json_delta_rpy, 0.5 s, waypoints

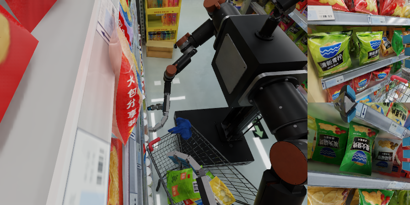R 464 -35 -394, 99 -11 -11, -14 -93 -33, 138, tips -101 -36 149, -161 -196 130, -133 -217 126, -103 -234 125. L 389 483 -137, 92 1 -38, 15 -93 33, 144, tips -104 36 147, -157 205 127, -127 222 126, -94 234 127. Camera 484 542 583, -5 -56 -83, -100 9 0

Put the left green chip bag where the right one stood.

{"right": {"position": {"x": 5.0, "y": 76.7, "z": 179.6}, "rotation": {"roll": -0.6, "pitch": -0.7, "yaw": 5.0}, "grip": 0.98, "thumb": {"thumb_x": 0.0, "thumb_y": -0.1, "thumb_z": 0.0}, "index": {"index_x": -0.5, "index_y": -0.6, "index_z": -0.4}, "middle": {"middle_x": -0.4, "middle_y": -0.5, "middle_z": -0.4}, "ring": {"ring_x": -0.3, "ring_y": -0.4, "ring_z": -0.3}}, "left": {"thumb": {"thumb_x": 0.0, "thumb_y": -0.2, "thumb_z": 0.0}, "middle": {"middle_x": 0.2, "middle_y": -0.4, "middle_z": 0.2}, "ring": {"ring_x": -0.3, "ring_y": 0.5, "ring_z": -0.3}}}
